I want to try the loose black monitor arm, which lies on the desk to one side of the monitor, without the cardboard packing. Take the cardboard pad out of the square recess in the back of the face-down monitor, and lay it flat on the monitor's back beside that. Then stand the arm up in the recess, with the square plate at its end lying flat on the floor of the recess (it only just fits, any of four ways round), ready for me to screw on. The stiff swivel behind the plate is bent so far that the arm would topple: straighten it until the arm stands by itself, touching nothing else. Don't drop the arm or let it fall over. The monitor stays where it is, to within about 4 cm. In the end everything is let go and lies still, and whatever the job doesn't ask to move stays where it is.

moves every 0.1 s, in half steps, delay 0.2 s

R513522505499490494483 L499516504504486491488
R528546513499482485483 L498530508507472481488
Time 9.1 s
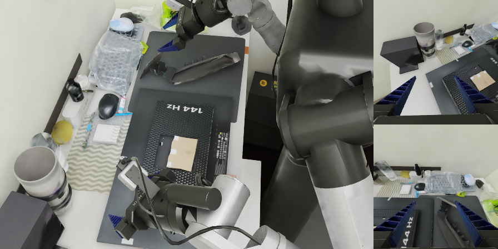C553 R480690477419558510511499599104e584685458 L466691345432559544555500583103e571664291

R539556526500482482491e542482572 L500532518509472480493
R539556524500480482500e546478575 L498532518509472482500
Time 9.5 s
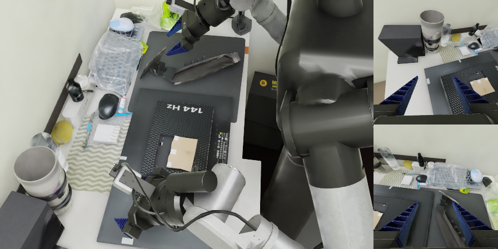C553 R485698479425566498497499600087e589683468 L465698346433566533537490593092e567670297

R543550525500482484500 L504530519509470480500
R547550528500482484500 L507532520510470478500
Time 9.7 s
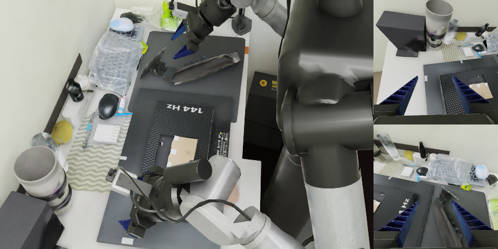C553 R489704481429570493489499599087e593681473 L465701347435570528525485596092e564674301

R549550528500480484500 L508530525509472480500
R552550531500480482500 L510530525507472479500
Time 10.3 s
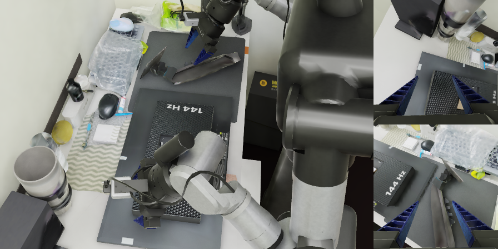C553 R504719488446581478467503594087e598676482 L469711352446583514486475596092e554682314

R545534525499482485500 L519520523504476483500
R536526523501490488500 L515516522503484486500
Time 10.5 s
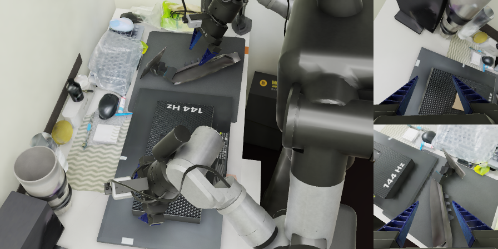C553 R507722490450583476463504593087e599674484 L470713354449585512478474594092e551683316

R510508509 L513512524505482487500e473500508
L522518528507472481500e466500512
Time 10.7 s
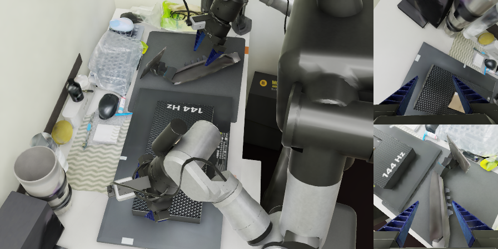C553 R512725493456586474458506590087e600673486 L472715356453588509469474591092e549683318

L526518537507472479500
Re506492510 L529518542507472479500
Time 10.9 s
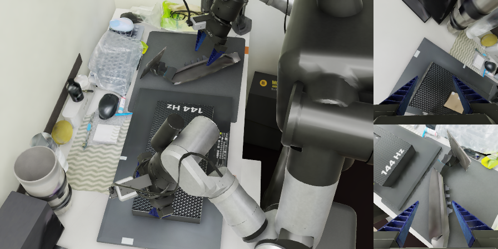C553 R512726494456586473457506590087e600672487 L474716358457590507459474587092e546683319

Re506492510 L528516538505474481500
L529514542505474479500
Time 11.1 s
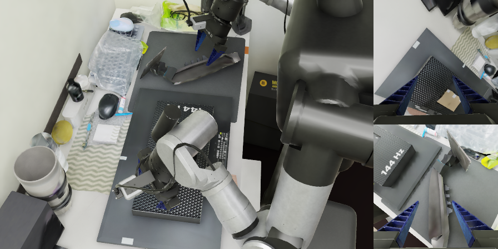C553 R512725494456586473457506590087e600672487 L477718363464593506446474580092e540681317

L530510546505472479500e423460496
L526508547505472481500
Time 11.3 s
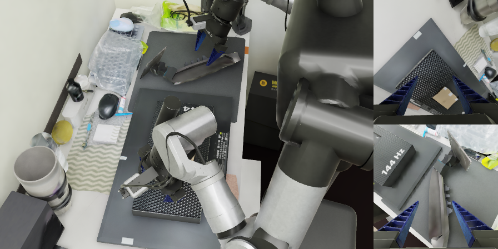C553 R512726494457586473457506590087e600672488 L480720367471596505436477573092e532677314

L527506552507472479500
L530504555508470477500e454484528
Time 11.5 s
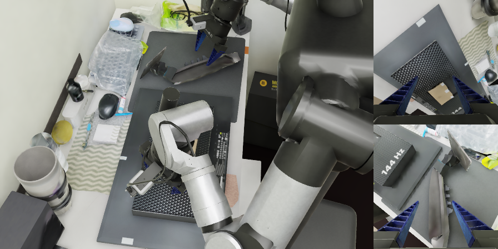C553 R512726494457586473457507590087e600672488 L484721372478598505426481565092e524673314

L528500556505470479500e457484533
L525498560507472481500
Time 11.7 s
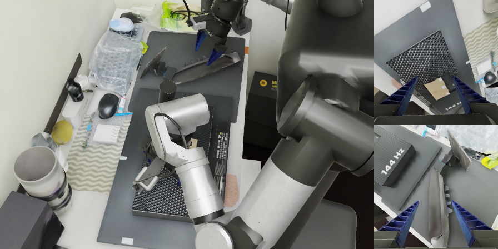C553 R512726494457586473457506590087e600671488 L487721378486599506418485555092e520672317

L525496558507474481500
L521496548506478483500e478492530
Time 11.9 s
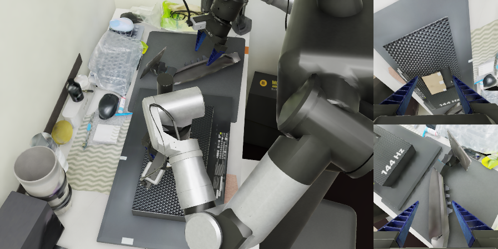C553 R512726494457586473457506590087e600671488 L490721384493600507411491545092e516671320

L515496539503482488500
L509498521501490494500
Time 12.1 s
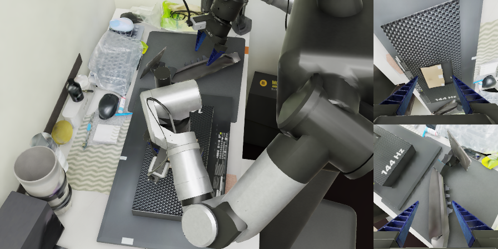C553 R512726494457586473457507590087e600671488 L493721390500600509407496535092e515671325

L508498518501494494500e482484500
L509500521502490492500e474478498
